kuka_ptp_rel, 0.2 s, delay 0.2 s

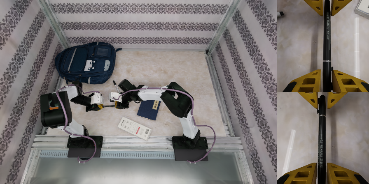R joints 55 118 74 -12 -26 -32, 224 133 49, -5 66 -75, 100 8 0, 10. L joints 10 88 40 -47 43 99, 217 233 49, 5 -66 -75, -100 -8 0, 11. Camera -193 -9 954, 49 1 -87, 1 -100 0

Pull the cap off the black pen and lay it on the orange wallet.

R: PTP_REL {A1 -1.68, A2 -2.61, A3 -4.01, A4 1.06, A5 -1.01, A6 -1.75}
R: GRIP(0.0)
L: PTP_REL {A1 1.14, A2 0.37, A3 0.40, A4 -1.27, A5 0.09, A6 1.62}
L: GRIP(0.0)
